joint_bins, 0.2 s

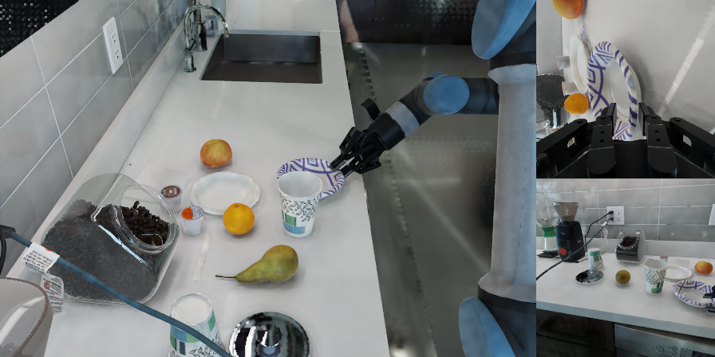R joints -257 -58 100 -101 -40 -37, 428 -443 41, 67 48 -56, -46 -33 -83, 26. Camera 357 480 666, 21 -79 -58, -97 -26 0

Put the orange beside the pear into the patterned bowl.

123 124 123 141 125 122 77
